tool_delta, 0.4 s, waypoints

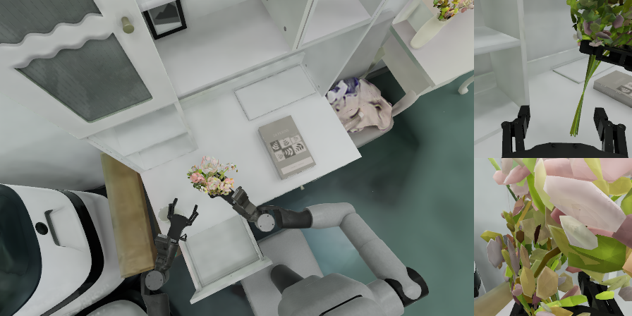R -99 903 182, -79 -9 60, 60 0 80, 36. L -175 952 92, 31 0 95, 95 0 -31, 71. Camera 1200, 1 96 27, 100 -1 0

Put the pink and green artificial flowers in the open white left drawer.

R500500500500500500464 L503540552496501500501
